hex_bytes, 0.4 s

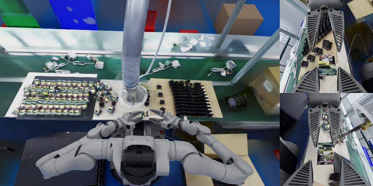R 108 1151 552, -77 42 48, -1 -76 65, 66. L 34 1156 549, 71 46 53, -1 76 -65, 43. Camera 1245, 2 84 54, 100 -2 0

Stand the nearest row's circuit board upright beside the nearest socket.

82B7F38638058037F57198517F68617FE811818B0E
